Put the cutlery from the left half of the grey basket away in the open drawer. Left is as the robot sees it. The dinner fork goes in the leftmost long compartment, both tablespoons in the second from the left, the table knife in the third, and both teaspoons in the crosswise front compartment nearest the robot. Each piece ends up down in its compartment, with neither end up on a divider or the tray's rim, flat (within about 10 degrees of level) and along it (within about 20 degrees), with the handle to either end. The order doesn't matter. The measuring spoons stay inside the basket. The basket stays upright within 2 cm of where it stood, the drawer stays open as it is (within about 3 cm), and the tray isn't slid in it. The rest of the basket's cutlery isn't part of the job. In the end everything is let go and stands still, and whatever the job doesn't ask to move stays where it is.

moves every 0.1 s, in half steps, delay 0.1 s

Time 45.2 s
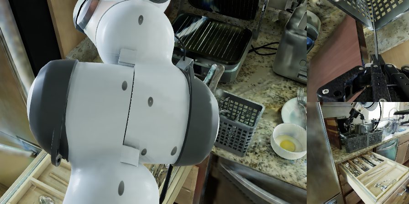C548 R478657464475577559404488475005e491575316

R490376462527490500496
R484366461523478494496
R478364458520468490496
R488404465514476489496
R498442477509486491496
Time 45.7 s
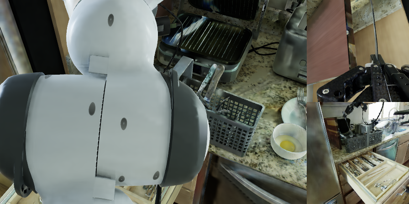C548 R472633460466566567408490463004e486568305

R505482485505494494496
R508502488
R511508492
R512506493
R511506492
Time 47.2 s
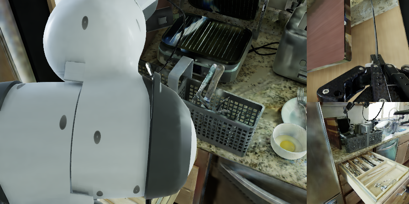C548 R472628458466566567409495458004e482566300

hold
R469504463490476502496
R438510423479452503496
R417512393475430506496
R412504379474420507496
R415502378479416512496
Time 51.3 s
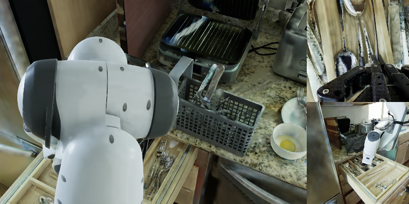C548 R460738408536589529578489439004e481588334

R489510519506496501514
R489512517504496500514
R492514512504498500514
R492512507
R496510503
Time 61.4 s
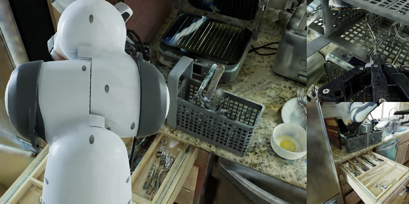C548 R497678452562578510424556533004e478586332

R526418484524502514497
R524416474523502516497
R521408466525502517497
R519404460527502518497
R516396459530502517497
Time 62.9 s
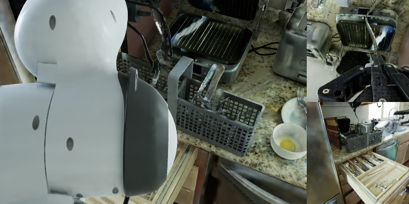C548 R500625449545577545416520551003e478566300

R504510493
R503504495
hold
hold
hold
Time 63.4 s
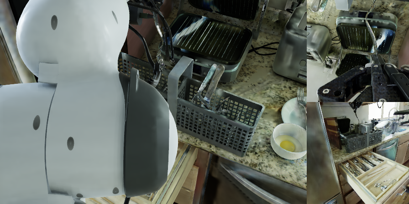C548 R501627448544578544416520550003e478566300

hold
hold
hold
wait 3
R456506472496482494497
R409512445492464485497
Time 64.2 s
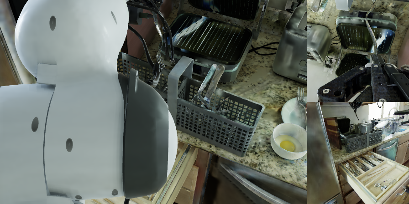C548 R500627448544578544415520549003e477565299

R369520416486448478497
R351522399484442474497
R348524392482438473497
R351528394480436472497
R354534402477432473497
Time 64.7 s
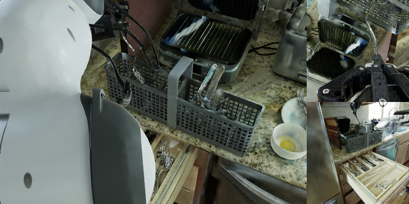C548 R475631436538577551407534516003e472563287

R355540409475430474497
R357544419473426478497
R356546425472424480497
R359550433471422481497
R362554437471420481497
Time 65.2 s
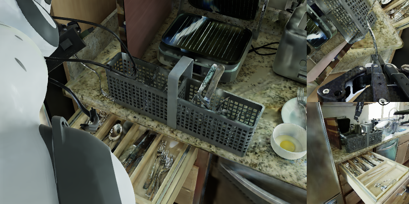C548 R447640419525582552418546466003e469562276

R367558444471420481497
R373562449473418482497
R380570459474418481497
R383580467475418479497
R392590476477418475497
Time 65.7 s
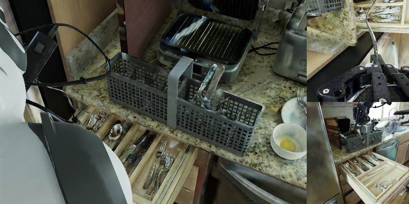C548 R423651407511589545454545423003e469562277

R396598480478420472497
R407606486481422466497
R416608495483422463497
R431610504485424457497
R441610511485424453497
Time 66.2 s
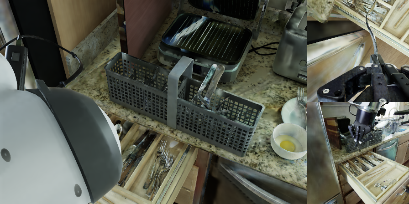C548 R408670400508593537507536407003e466563288

R460610518484428450497
R472610520482430447497
R493606528482432445497
R507604532482432445497
R530602539483430449497
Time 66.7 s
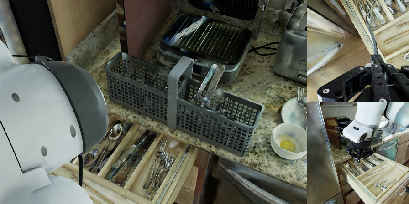C548 R405691399521592533557516419003e462569304

R548602543483430452497
R574596554485432462497
R594592559488434470497
R594584563496444480497
R589580559504454487497
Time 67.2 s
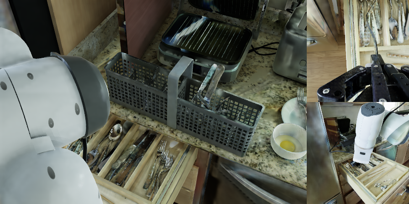C548 R418709404530589534587490451003e460575317

R563574549514468489497
R536572540519478489497
R511570537525490490497
R498570537529496490497
R490568544534498490497
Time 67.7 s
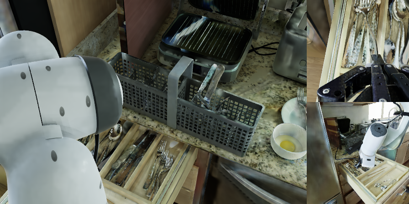C548 R431722410530584545593485467003e462581324

R492568552537500489497
R494568557537500489497
R495568560537500489497
R492550552529500492497
R488532543522500495497
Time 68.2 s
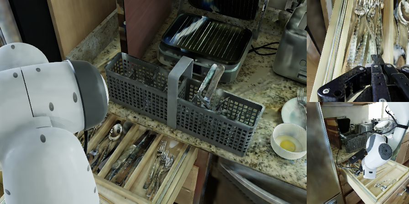C548 R433733414535573558592484465003e456588331

R487514536516500499497
R487504531513500500497
R490502531512500499514
R489502528512500499513
R489504522509498500513
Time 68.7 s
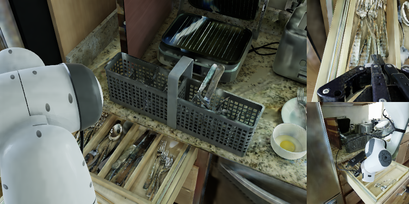C548 R432736417536570562592485463009e454592333

R492506512
R496506505
hold
hold
R503496499
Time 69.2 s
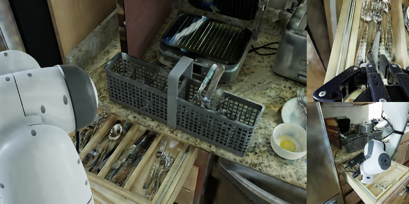C548 R431737419535568564592486464017e452594334

R503496499
R501496498
R501496498
R501496498
R501496498
R501496498
R501496498
R501496498
R502498496
R502498496
R502498496
R502500496
R502500496
R503500495
R502500496
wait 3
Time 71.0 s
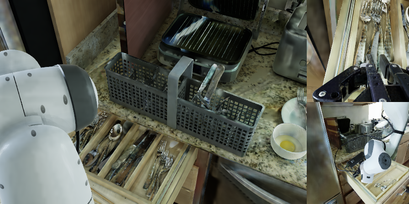C548 R431736419536568564592486464017e452593333

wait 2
R500464500499504502500
R499426502500506504500
R505398504503520512500
R510382503506530521500
R519384502510546529500
R523392502513558537500
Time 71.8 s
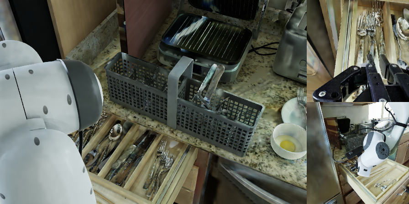C548 R431722422537568563589494455017e456586328

R530400503515568543500
R531408504518574545500
R536412504520578545500
R539414506521580544500
R547414508523582540500
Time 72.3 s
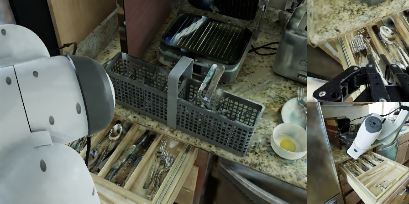C548 R437703424542573554562521424017e461577319

R551412509524582538500
R556412512525584536505
R560412514525584536505
R566414515524584534505
R573416514524586534500
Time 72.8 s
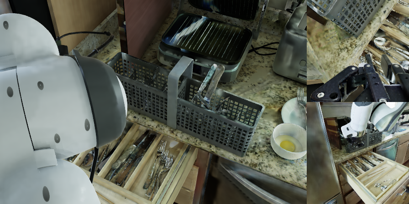C548 R448685427547576544512544411022e466572312

R582422514524586534500
R589426514523584536500
R593434514522584537500
R595440515522584537500
R592454516521582539500
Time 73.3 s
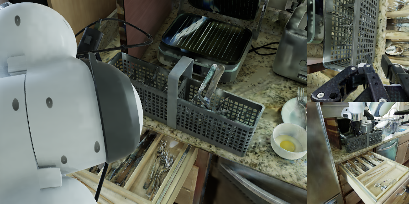C548 R466670430548581532458554427023e470568306

R588464516520582541500
R580480519519582543500
R573490520521580544500
R561502525519580543500
R552512530521580544500
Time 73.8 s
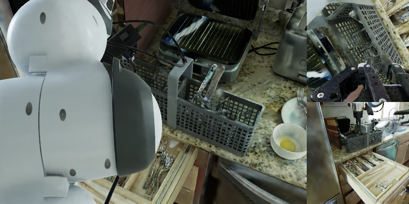C548 R485662433540589523418546466023e474568305

R542522536518580545500
R535532542518580545500
R529542550514580545500
R526548555512582544500
R522554560510582543500
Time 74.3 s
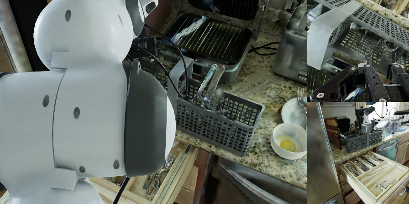C548 R495664436525595519404522516023e478569308

R519556562508582542500
R509546551505558531500
R497534538501536521500
R488524530499518511500
R481516522498510508500
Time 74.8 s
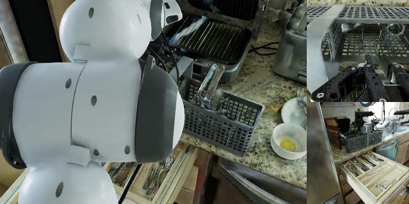C548 R501670442514597517414503551023e481573316

R480514517497506505500
R481514515497506505500
R483514512496504505500
R488512507
R493506501
